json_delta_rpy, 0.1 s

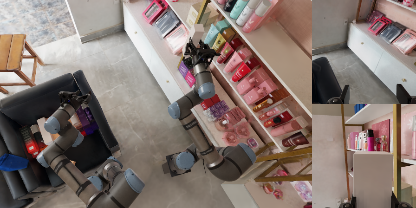R 544 -384 764, 99 -17 -2, -17 -99 -4, 48. L 525 241 441, 74 -48 -47, -41 -88 24, 71. Camera -45 82 1520, 34 -21 -92, -26 -96 12

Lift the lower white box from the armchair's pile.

{"right": {"position": {"x": -11.4, "y": -20.2, "z": 11.4}, "rotation": {"roll": -0.3, "pitch": 0.2, "yaw": -3.7}, "grip": 0.08}, "left": {"position": {"x": -8.2, "y": 23.7, "z": -11.9}, "rotation": {"roll": 1.3, "pitch": 3.5, "yaw": 2.2}, "grip": 0.82}}
